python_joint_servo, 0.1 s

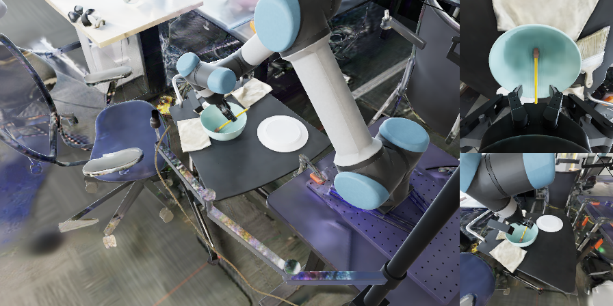R joints -173 -48 99 -128 -116 -61, 567 92 84, -16 -46 -87, 95 -32 -1, 61. Camera -234 740 1036, 51 -41 -75, -63 -78 0
arm.servo_j([-3.023, -0.830, 1.732, -2.229, -2.027, -1.072])
arm.gripper.move(0.061)

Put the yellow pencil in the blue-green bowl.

arm.servo_j([-3.026, -0.871, 1.737, -2.202, -2.020, -1.076])
arm.gripper.move(0.070)
